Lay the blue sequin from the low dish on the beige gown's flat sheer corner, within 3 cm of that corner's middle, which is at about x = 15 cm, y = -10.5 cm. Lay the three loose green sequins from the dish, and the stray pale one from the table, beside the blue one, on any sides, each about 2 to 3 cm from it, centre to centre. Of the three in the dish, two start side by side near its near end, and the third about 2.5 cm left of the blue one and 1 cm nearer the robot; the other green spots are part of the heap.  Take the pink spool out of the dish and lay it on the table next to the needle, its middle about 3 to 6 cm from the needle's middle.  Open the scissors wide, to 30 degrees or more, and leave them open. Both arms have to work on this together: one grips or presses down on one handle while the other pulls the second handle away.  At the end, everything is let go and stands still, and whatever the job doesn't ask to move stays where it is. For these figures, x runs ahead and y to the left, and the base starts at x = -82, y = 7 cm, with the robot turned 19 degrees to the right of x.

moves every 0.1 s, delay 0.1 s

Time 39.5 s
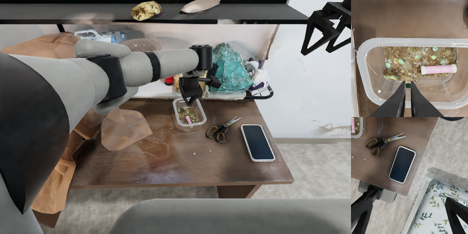C545 R591548361485598513593509536089e603497279 L516614384500600504520504402006e471538315

L500497499
L500496499
L500497499
L500497500
L500498501
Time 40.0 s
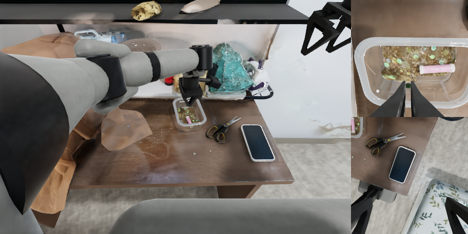C545 R591548361485598513593509536089e603497279 L516614383500600503520503402006e471538315

hold
hold
L485499497
L470498493
L458499493
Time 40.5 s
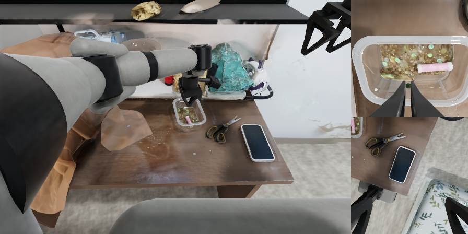C545 R591548361485598513593509536089e603497279 L513614381501600502518502402006e467537314

L470500498
L474500497
L473499494
L466499492
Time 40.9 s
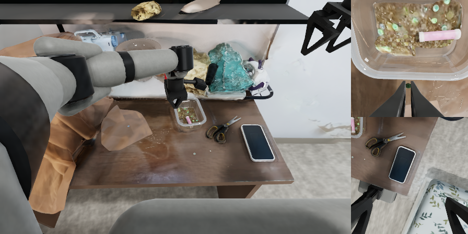C545 R591548361485598513593509536089e603497279 L502614379500600502520502402006e457536312

L471500498
L474501497
L474501495
L467502492
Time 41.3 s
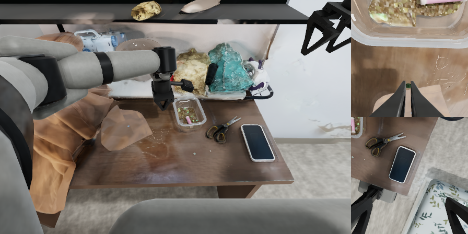C545 R591548361485598513593509536089e603497279 L491614377500600502520502402006e448534308

L472502497
L475503495
L474504493500501499500
L466505491
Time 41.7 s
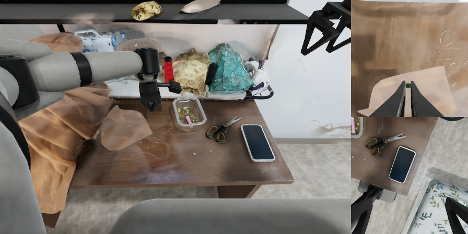C545 R591548361485598513593509536089e603497279 L479614374500600503519503402006e440532303

L472505495
L476505494
L476505493500501499500
L468506490
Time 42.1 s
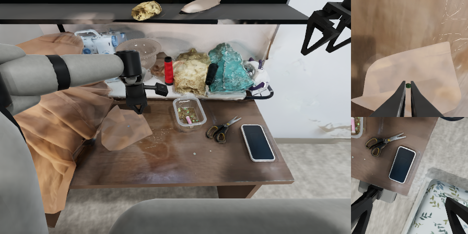C545 R591548361485598513593509536089e603497279 L468615372500600502520502402006e434531298

L473505494
L478507494
L480509494500501499500
L477511493
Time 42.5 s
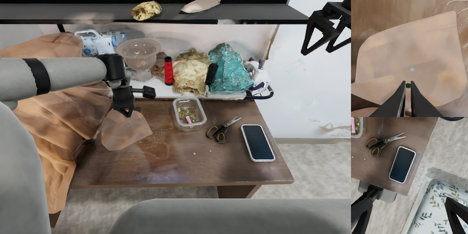C545 R591548361485598513593509536089e603497279 L458617369500600502521502402006e430530294

L478509495
L490511499
L495514501
L498515501
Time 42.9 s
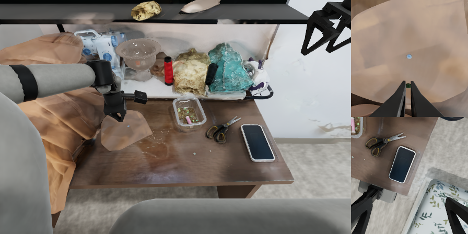C545 R591548361485598513593509536089e603497279 L451621367500600501523501403006e428530291

L500512501
L500509503
L499508504
L499508504
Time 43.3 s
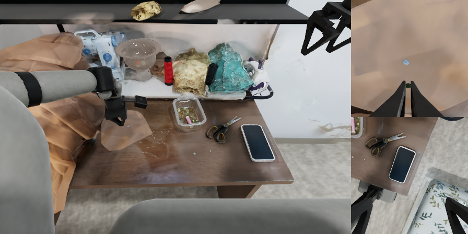C545 R591548361485598513593509536089e603497279 L451625366500600500523500403006e428533292

L499507503
L499506504
L499504504
L499501504
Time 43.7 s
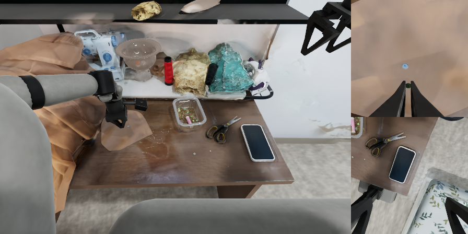C545 R591548361485598513593509536089e603497279 L451628366500600500523500403006e428534292

L500500504
L500500504
L500500504501501500512
L500500504501501500512
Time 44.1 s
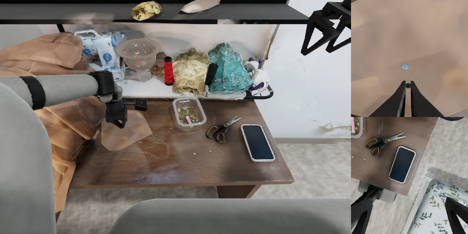C545 R591548361485598513593509536089e603497279 L451628366500600500523500403008e428534292

L500500503500500500508
hold
hold
hold
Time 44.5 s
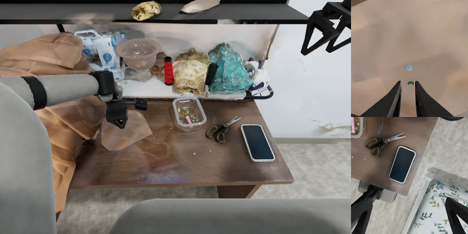C545 R591548361485598513593509536089e603497279 L451628367500600501522501403017e429535293

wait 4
L503481500
L506463500
L521465503
L530477505
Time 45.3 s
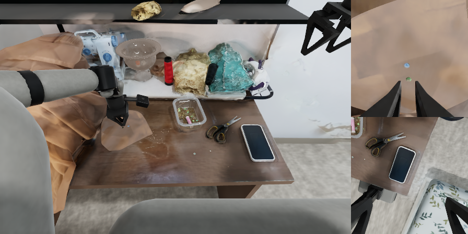C545 R591548361485598513593509536089e603497279 L453621368500600501521501402017e429532293

L539491501
L533497497498502499500
L530497498
L531495500
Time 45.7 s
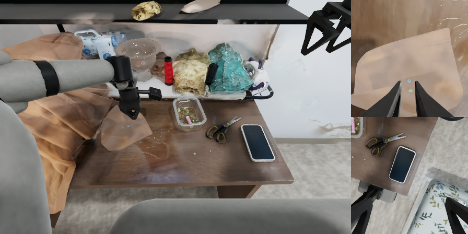C545 R591548361485598513593509536089e603497279 L465618370500600502521501402017e433532297

L537494501
L529496500
L526496500499501500500
L529495500
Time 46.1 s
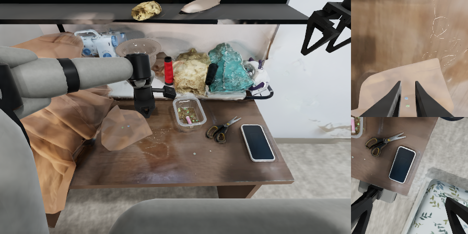C545 R591548361485598513593509536089e603497279 L477617370501600501520501402017e438533301

L536494502
L528495500
L525495501499500500500
L526495503
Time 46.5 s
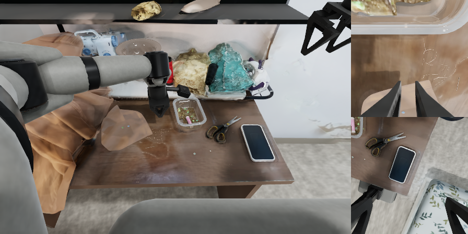C545 R591548361485598513593509536089e603497279 L489616371501600500519500402017e444535306

L535495504
L529494502
L526495502
L527497504
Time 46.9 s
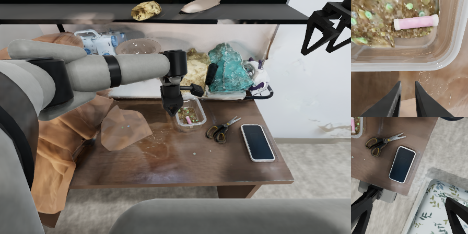C545 R591548361485598513593509536089e603497279 L501615372501600499519499402017e452536310

L530498504
L539497501
L533499501
L526499502
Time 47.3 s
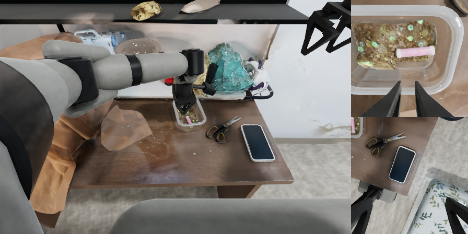C545 R591548361485598513593509536089e603497279 L513615374501600500520500402017e462538313

L522499501
L511499500
L505505499
L502509499
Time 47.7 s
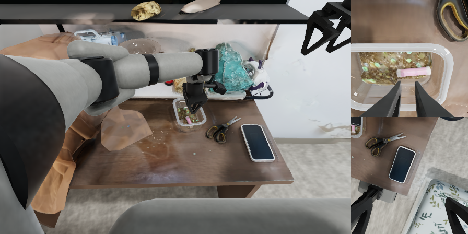C545 R591548361485598513593509536089e603497279 L520615375501600500519500402017e468539314

L500511499
L501509499
L503506500
L501506501
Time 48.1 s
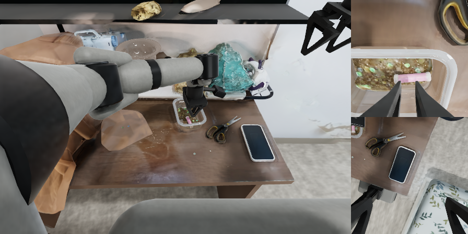C545 R591548361485598513593509536089e603497279 L520619374500600499521499402017e469541315

L501506501
L501506501
L502503501
hold
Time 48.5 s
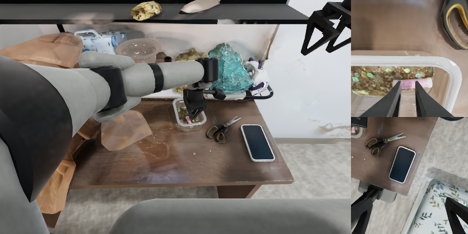C545 R591548361485598513593509536089e603497279 L521621374500600499521499402017e470543315

hold
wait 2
L500501501
L501504501
L501507501
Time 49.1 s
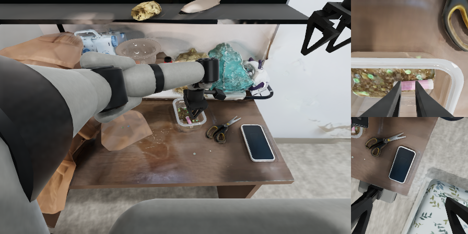C545 R591548361485598513593509536089e603497279 L521622375500600499521499402017e471543315

L502508500499501500500
L502507500
L501506499
L501506498
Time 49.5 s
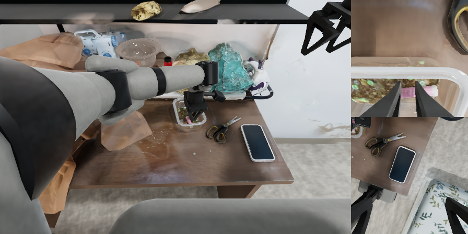C545 R591548361485598513593509536089e603497279 L521625375500600499520499402017e472544315

L500505499
L500503500
L500502500
L500502500
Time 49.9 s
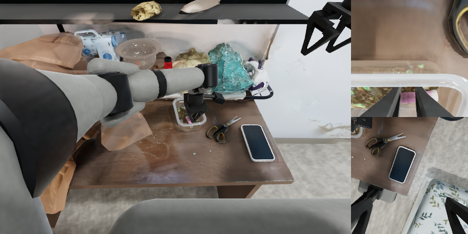C545 R591548361485598513593509536089e603497279 L521627375500600498520498402017e473546315

hold
L500501500
L501501500
L501501500
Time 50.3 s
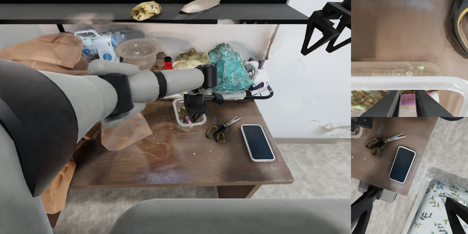C545 R591548361485598513593509536089e603497279 L521627375500600498520498402017e473546315

L500502499
hold
L500502500
L500503499
L500503499
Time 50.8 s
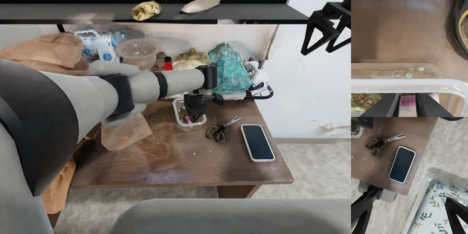C545 R591548361485598513593509536089e603497279 L521628375500600499520499402017e473546315

L500500500
hold
hold
hold
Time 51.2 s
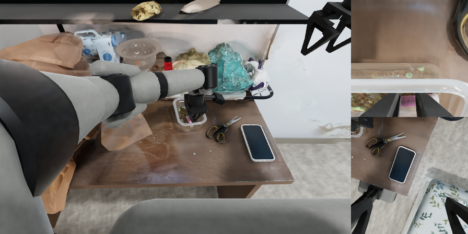C545 R591548361485598513593509536089e603497279 L522628376500600499520499402017e473546315

L499500499500500500491
L499500500500500500491
hold
hold
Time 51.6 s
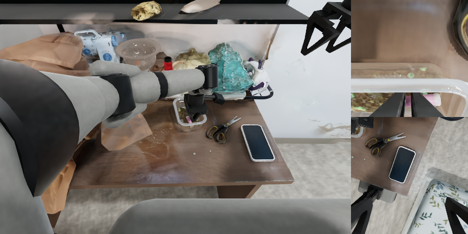C545 R591548361485598513593509536089e603497279 L522628376500600499520499402006e473546315

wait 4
L500493499
L500486499
L501475500
L500466501
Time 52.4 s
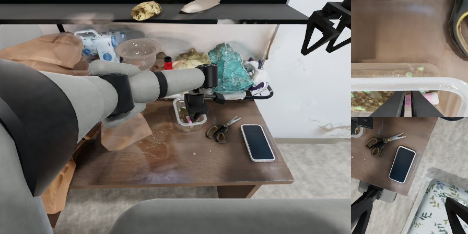C545 R591548361485598513593509536089e603497279 L522625375501600499519499402006e473544315

L500465502
L499469501
L499481499
L499491499
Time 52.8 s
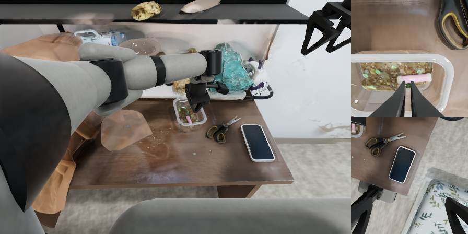C545 R591548361485598513593509536089e603497279 L522615376501600500519499402006e471539315

L499497498
L499498498
L499498498
L499497498
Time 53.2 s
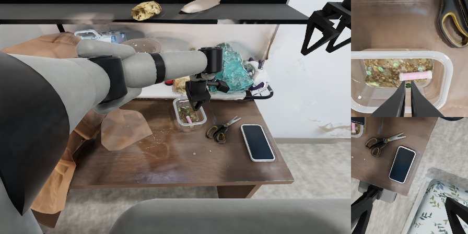C545 R591548361485598513593509536089e603497279 L522614376501600500519500402006e471538315

L500498498
L500498499
hold
hold
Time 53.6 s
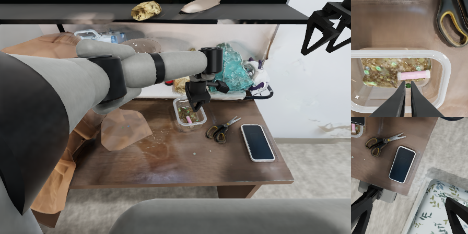C545 R591548361485598513593509536089e603497279 L522614376501600499520499402006e470538315

hold
L485499500
L470499500
L458500502
L457500503
L461499502
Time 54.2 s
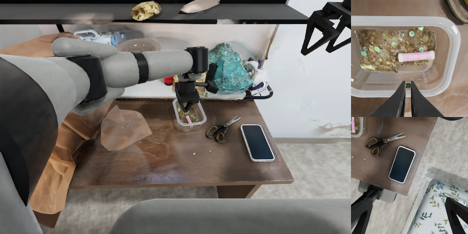C545 R591548361485598513593509536089e603497279 L509614374500600498521498402006e461537313

L462499503
L462500503
L461501502
L462502502
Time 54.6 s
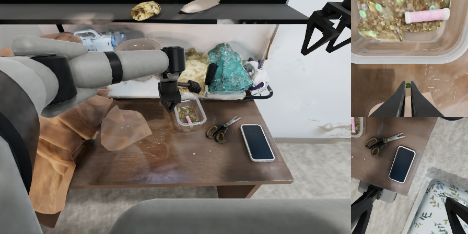C545 R591548361485598513593509536089e603497279 L494614375500600498520498402006e450535309

L462503502502500500500
L462504501
L462505501
L462506500
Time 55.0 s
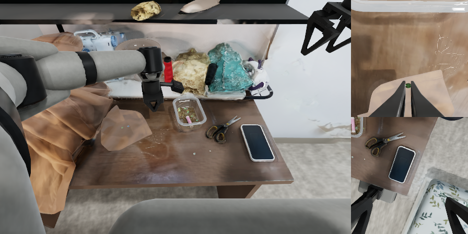C545 R591548361485598513593509536089e603497279 L481614375500600500520500402006e443533305

L462506500501499500500
L462505501
L464508502
L468509503
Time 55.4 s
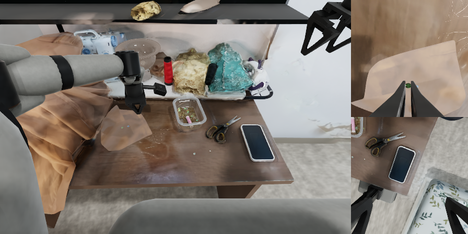C545 R591548361485598513593509536089e603497279 L467617374500600500521500402006e436532300

L472509503
L477507503502499501500
L487509504
L494512504
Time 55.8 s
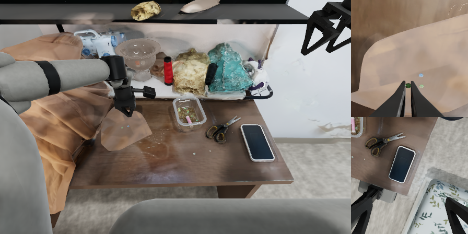C545 R591548361485598513593509536089e603497279 L458620374500600500522500402006e433533297

L497513503
L498511503
L500509505
L499507505
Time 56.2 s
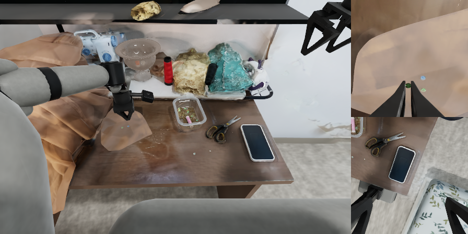C545 R591548361485598513593509536089e603497279 L456624373500600500523500403006e433535298

L498507504
L498507504
L498506505
L499503504
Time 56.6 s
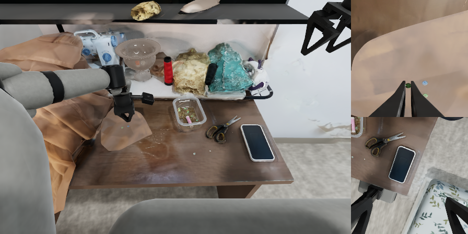C545 R591548361485598513593509536089e603497279 L456627373500600500523500403006e434537298

L499501504
L499500504
L499500504
L499500504502501500512
